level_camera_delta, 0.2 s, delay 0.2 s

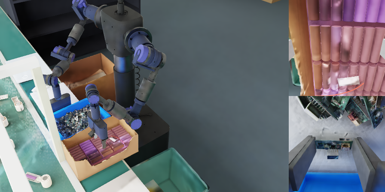R -562 1305 1382, -3 100 -3, 75 4 66, 39. L -253 1188 1063, 0 100 -3, -61 3 80, 90. Camera 1324, 0 63 78, 100 0 0

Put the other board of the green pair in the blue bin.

R500488500500500500495 L498500501
